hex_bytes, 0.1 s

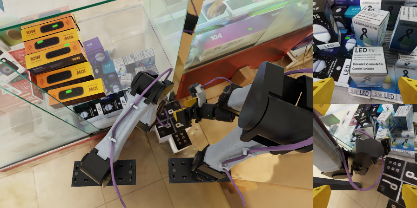R 107 640 222, -78 55 29, 59 51 63, 85. L -94 840 338, -47 48 75, 86 5 51, 78. Camera 1116, 1 94 35, 100 -1 0

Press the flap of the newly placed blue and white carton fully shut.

80080080080080080013E8227FD85980380D7EC3AA
